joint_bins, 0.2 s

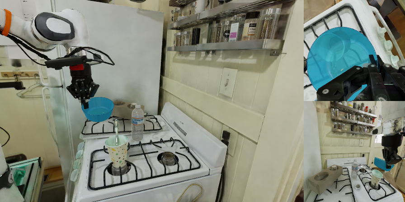R joints 10 -43 14 -154 -2 108 -31, 294 94 271, 1 -23 -97, -78 61 -15, 5. Camera 254 -528 482, 46 84 -30, 88 -46 5

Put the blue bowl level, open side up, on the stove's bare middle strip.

127 156 153 138 127 134 153 0
